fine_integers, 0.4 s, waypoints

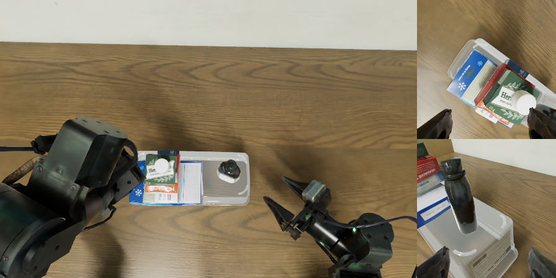R 260 -146 167, 67 71 -22, 71 -70 -10, 59. L 262 163 301, 44 3 -90, 56 -79 25, 55. Camera 160 4 765, 34 1 -94, 3 -100 0
25961,-14577,16668,-19675,-7379,-15003,5945,26189,16329,30092,27851,9667,6608,5453

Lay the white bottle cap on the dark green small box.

26173,-14780,17139,-19699,-7349,-15214,5962,26278,16441,30092,27954,9693,6652,5538
